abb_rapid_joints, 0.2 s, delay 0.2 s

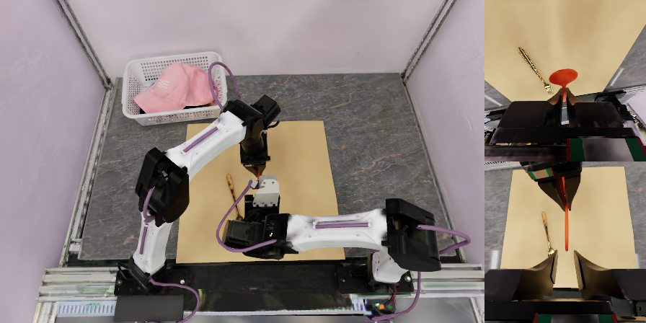R joints 80 96 64 -41 57 71, 175 6 119, 85 3 -53, 2 -100 -3, 35. L joints -41 119 106 -68 4 -42, 287 6 121, 7 -16 -98, 0 -99 16, 6. Camera -140 38 963, 48 2 -88, -1 -100 -2
T_ROB_R: MoveAbsJ [79.9,96.2,64.3,-41.3,57.1,71.5], vmax, fine, tool0;
T_ROB_R: g_MoveTo 34.7;
T_ROB_L: MoveAbsJ [-41.3,118.9,106.4,-68.2,3.8,-41.6], vmax, fine, tool0;
T_ROB_L: g_MoveTo 5.9;

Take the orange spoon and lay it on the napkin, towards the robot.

T_ROB_R: MoveAbsJ [79.9,96.4,63.3,-41.3,60.5,70.5], vmax, fine, tool0;
T_ROB_R: g_MoveTo 33.8;
T_ROB_L: MoveAbsJ [-41.5,118.1,105.0,-65.8,3.9,-42.7], vmax, fine, tool0;
T_ROB_L: g_MoveTo 0.0;
